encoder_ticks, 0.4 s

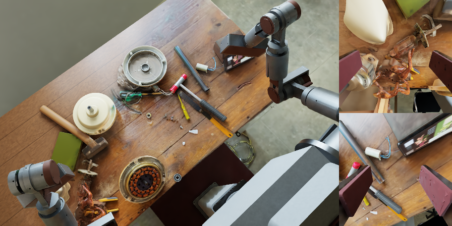R joints 131 -82 -81 -108 6 138 35, 442 -380 172, 21 3 -98, -66 -73 -16, 58. L joints -122 -86 105 -110 -18 140 -25, 471 430 175, -1 1 -100, 1 -100 -1, 84. Camera 206 153 1206, 21 -18 -96, -65 -76 0
3541,1114,1129,816,2113,3620,2447,58,657,1075,3248,798,1848,3638,1766,84

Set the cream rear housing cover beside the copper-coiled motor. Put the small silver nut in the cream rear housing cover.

3567,1098,1109,900,2125,3557,2574,57,657,1072,3250,799,1849,3637,1765,84
